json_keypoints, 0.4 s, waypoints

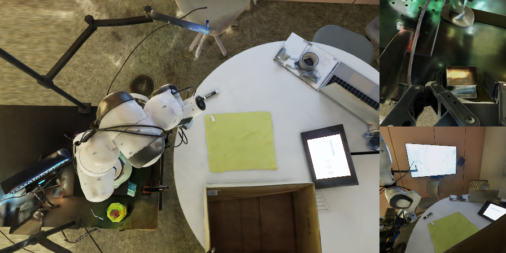R 168 224 61, -62 -18 -76, -28 96 0, 61. Camera 353 -4 1370, -1 18 -98, 100 6 0
{"arm": {"points": [242.1, 246.2, 152.7, 179.1, 185.4, 61.1, 156.3, 263.2, 61.1]}}

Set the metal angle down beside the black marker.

{"arm": {"points": [242.6, 245.6, 153.9, 173.4, 205.5, 62.4, 162.8, 241.8, 62.3]}}
